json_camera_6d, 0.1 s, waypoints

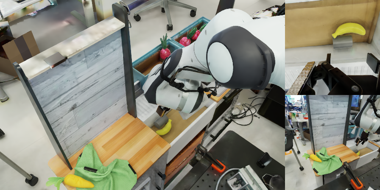R 107 66 1093, -17 49 85, -75 49 -44, 71. Camera 910, 0 -65 -76
{"arm": {"position": [0.107, 0.066, 1.093], "rotation": [0.634, 0.718, -0.287, -0.754, 0.491, -0.436], "gripper": 0.071}}

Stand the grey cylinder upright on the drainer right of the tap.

{"arm": {"position": [0.103, 0.076, 1.114], "rotation": [0.663, 0.701, -0.261, -0.728, 0.524, -0.442], "gripper": 0.085}}
